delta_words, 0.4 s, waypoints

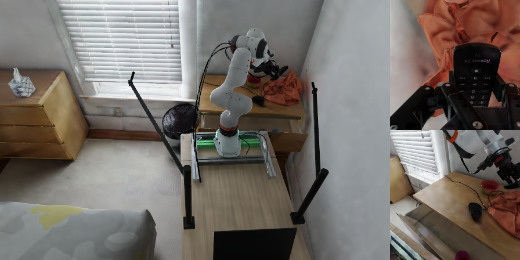R 638 1156 1761, 64 76 -9, -59 56 58, 50. Camera 1310, 0 71 71, 100 0 0

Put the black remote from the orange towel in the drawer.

R left 2 up 11 near 5 tipnear 1 tipleft 1 close 40
